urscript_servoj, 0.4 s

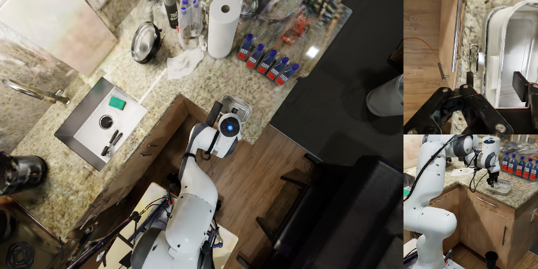R joints 18 27 -11 -104 5 148 94, 722 94 238, 31 2 -95, 95 4 31, 50. Camera 503 132 1082, 8 6 -99, 51 -86 -1
servoj([0.3074, 0.4669, -0.1862, -1.8131, 0.0885, 2.5815, 1.6361])
rq_move(103)

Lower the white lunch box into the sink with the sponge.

servoj([0.3026, 0.5178, -0.1848, -1.7793, 0.1023, 2.5984, 1.6273])
